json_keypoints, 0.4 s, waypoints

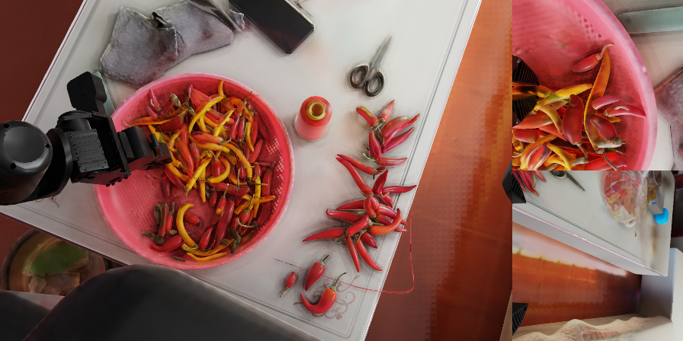R 465 -344 198, 77 22 -59, 26 -97 -2, 94. L 275 234 37, 23 -25 -94, 64 -69 34, 8. Camera 155 2 967, 17 7 -98, 37 -93 0
{"right": {"points": [371.7, -369.8, 269.3, 449.6, -288.3, 198.8, 479.5, -398.7, 197.0]}, "left": {"points": [247.3, 264.7, 149.7, 283.9, 224.6, 41.7, 265.7, 244.2, 32.0]}}

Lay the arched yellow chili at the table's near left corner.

{"left": {"points": [248.9, 281.2, 162.1, 284.2, 242.3, 53.6, 268.1, 259.6, 45.0]}}
